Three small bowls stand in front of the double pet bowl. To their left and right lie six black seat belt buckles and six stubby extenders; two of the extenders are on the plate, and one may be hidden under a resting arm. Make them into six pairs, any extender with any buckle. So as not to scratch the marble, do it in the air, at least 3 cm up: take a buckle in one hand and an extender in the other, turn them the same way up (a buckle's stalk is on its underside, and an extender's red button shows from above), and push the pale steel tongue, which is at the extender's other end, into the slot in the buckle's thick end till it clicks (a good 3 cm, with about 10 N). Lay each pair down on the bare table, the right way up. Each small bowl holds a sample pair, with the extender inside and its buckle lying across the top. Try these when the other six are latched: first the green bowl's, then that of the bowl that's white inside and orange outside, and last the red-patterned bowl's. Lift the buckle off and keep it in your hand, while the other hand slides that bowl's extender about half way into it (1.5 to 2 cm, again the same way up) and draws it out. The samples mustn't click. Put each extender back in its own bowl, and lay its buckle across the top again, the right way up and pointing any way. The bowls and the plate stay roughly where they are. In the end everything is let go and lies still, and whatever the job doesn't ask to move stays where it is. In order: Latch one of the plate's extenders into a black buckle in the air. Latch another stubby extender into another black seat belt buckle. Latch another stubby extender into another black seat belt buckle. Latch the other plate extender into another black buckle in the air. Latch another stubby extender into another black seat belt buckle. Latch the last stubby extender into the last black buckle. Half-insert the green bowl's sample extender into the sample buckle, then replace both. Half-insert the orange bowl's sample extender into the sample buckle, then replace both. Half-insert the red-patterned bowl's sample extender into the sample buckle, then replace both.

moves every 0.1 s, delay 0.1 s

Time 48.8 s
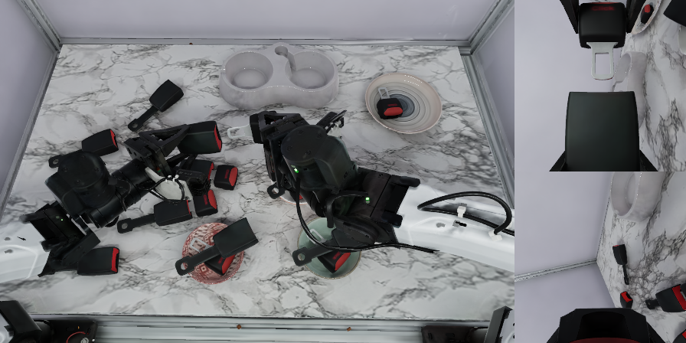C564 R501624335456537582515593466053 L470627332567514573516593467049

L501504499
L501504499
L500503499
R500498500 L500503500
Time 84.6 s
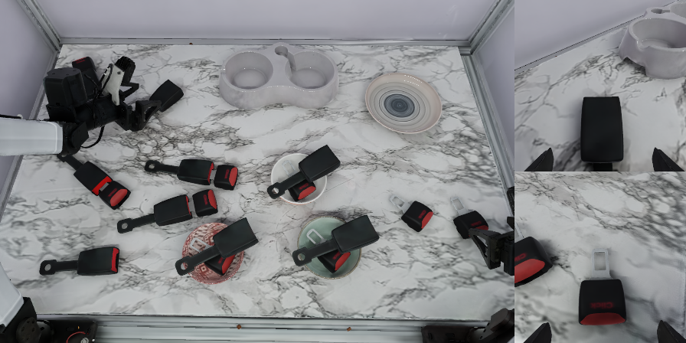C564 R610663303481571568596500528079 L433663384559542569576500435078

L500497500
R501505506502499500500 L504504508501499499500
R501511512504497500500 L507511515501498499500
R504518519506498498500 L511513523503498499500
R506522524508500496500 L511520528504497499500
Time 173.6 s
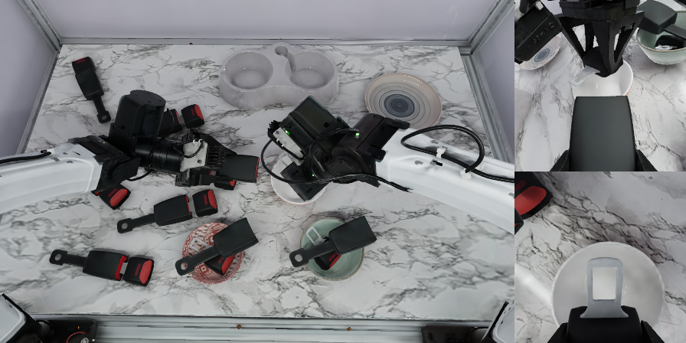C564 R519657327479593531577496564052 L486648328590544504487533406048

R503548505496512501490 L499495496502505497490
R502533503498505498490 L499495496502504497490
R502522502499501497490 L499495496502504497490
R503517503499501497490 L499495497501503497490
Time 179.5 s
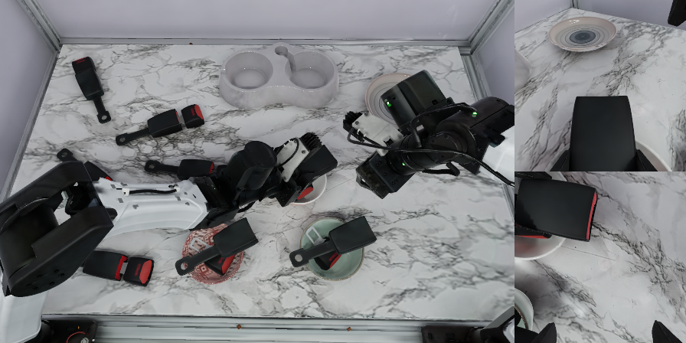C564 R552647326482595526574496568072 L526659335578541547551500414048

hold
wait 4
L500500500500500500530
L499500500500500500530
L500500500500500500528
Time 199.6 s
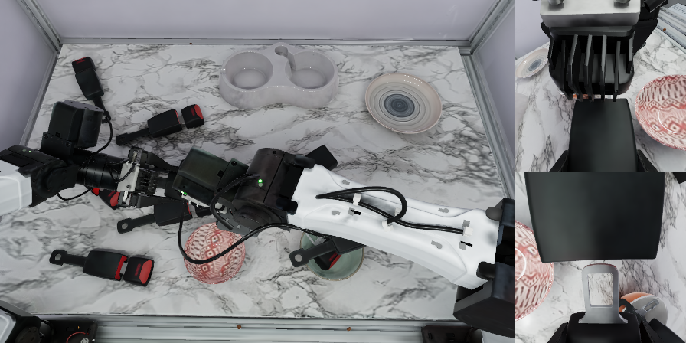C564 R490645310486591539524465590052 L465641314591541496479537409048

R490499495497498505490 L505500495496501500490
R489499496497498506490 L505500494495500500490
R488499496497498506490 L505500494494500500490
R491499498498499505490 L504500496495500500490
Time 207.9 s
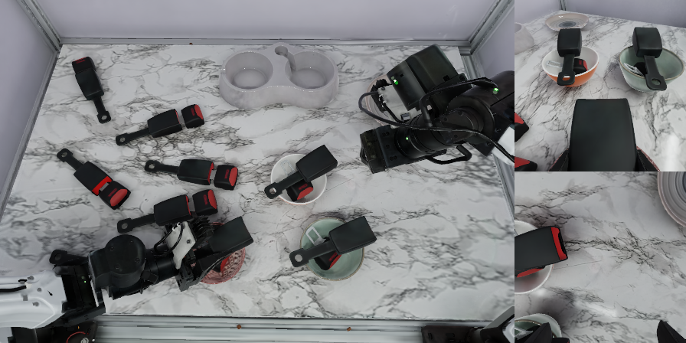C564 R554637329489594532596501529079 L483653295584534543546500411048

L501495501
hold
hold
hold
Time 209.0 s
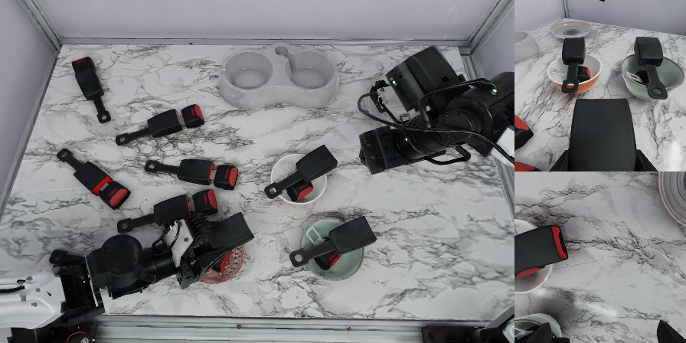C564 R554637329489594532596501529079 L484651295584531544546500411048

L501514500501500497490
L499517499501500499490
L499516499500500499490
L499511499500500500490
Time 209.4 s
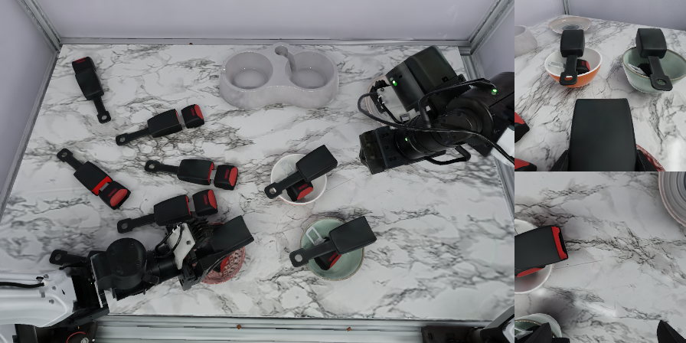C564 R554637329489594532596501529079 L483656295584532544546500411048

L500511499
L499508499
L499507499
L499506498
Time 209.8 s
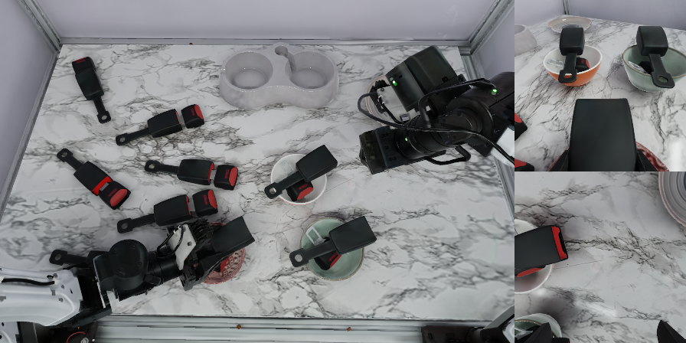C564 R554637329489594532596501529079 L484658295584531544546500411048

L499506498
L498506498
L498506498
L498505499499500501522
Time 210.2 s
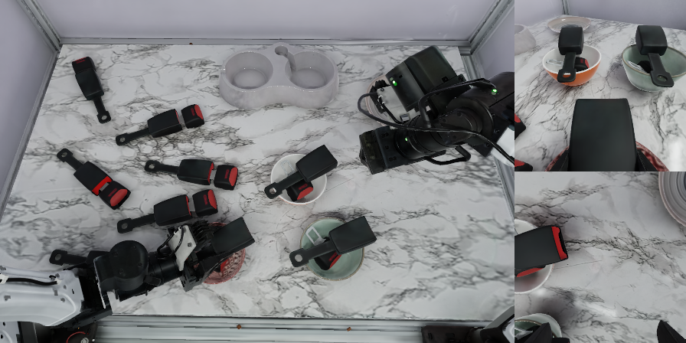C564 R554637329489594532596501529079 L483659295584532544546500411048

L500502500499500501522
L501500500500500500520
L499505500
L499507499498500503500
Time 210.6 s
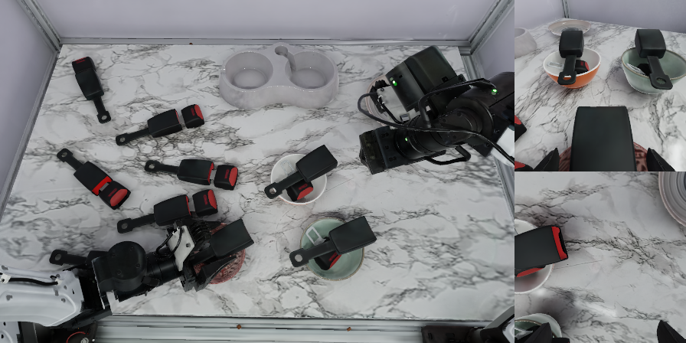C564 R554637329489594532596501529079 L484657295585529544546500411069

L498508499498500504500
L498508499498500504500
L500495501498500504500
L502480502499500503500
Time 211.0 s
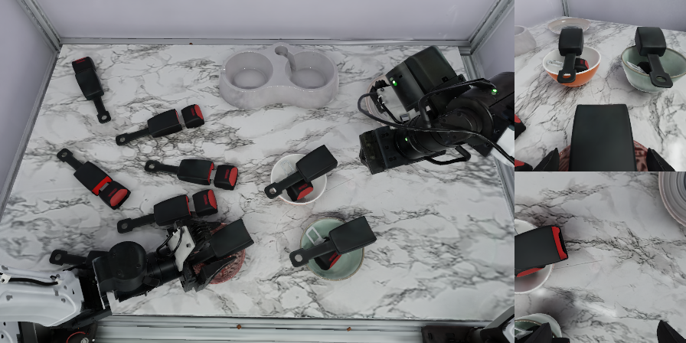C564 R554637329489594532596501529079 L483659295584532544546500411069

L498475502497500507500
L494477502495499511500
L486481511495496511500
L481483519495493509500
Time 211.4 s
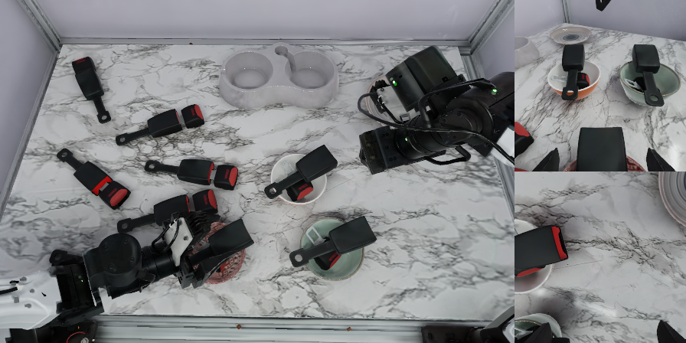C564 R554637329489594532596501529079 L484646295584532544546500411069

L466486538495485509500
L456484550495481508500
L445479560498476503506
L439476563501474499506
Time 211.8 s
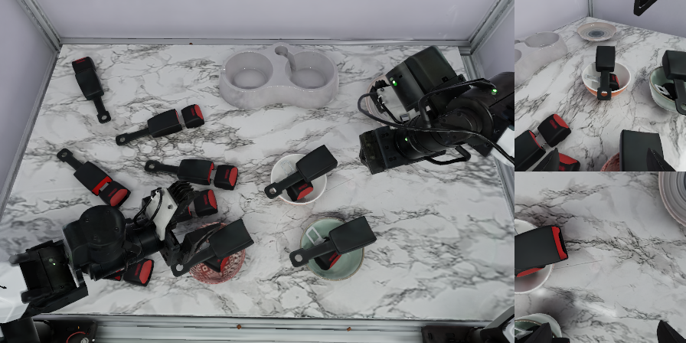C564 R554637329489594532596501529079 L472639310573536558563500422070

L436483556503474497510
L436488550504476496506
L451493537504481497500
L464498526503487498500
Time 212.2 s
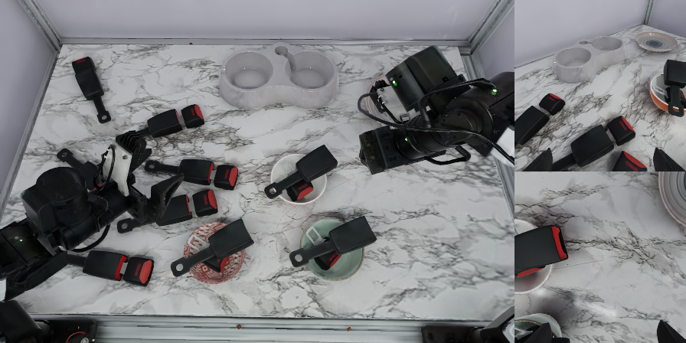C564 R554637329489594532596501529079 L452635328554533578582499443080

L482501512502494499500
L491501505501497499500
L495503503
L497503501
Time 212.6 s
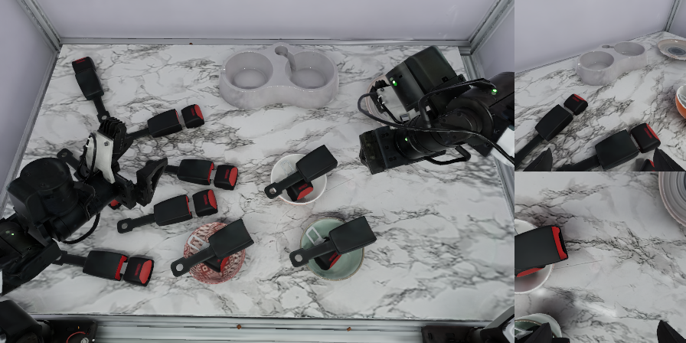C564 R554637329489594532596501529079 L449634330551531580585499447080

L497503501
L497503501
L497503501
L497502501
L498501501
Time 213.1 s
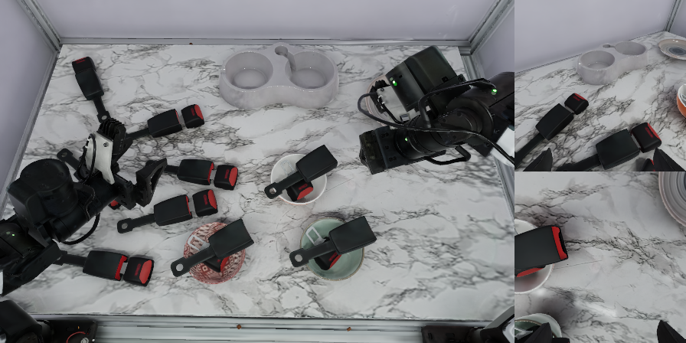C564 R554637329489594532596501529079 L448635330550531581585499448080

hold
hold
hold
hold
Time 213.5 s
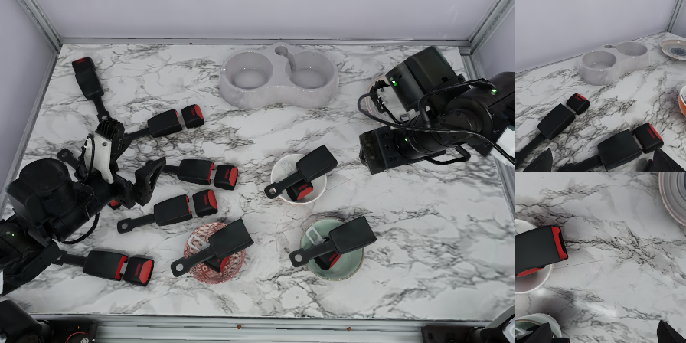C564 R554637329489594532596501529079 L448635331550531581585499448080

hold
hold
hold
hold
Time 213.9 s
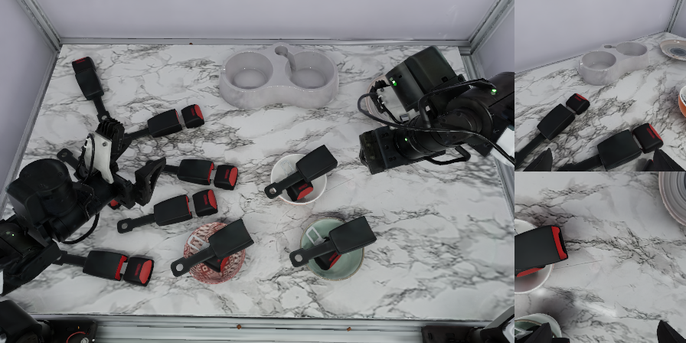C564 R554637329489594532596501529079 L448635330550531581585499448080

hold
hold
hold
hold
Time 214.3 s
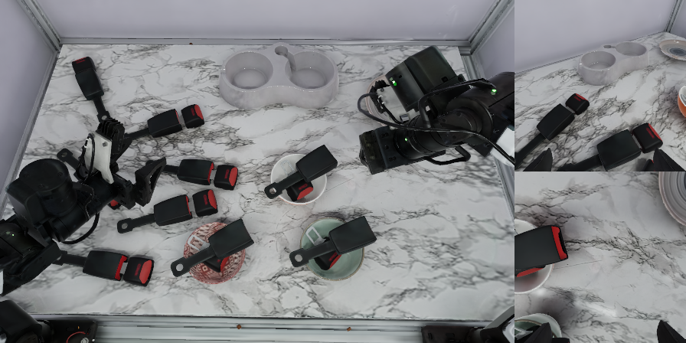C564 R554637329489594532596501529079 L448635330550531581585499448080

hold
hold
hold
hold
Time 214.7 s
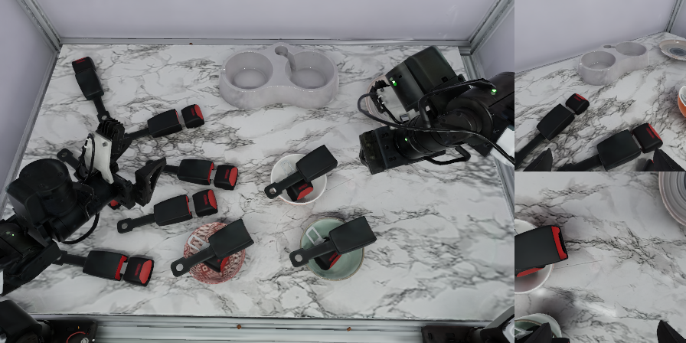C564 R554637329489594532596501529079 L448635330550531581585499448080

done
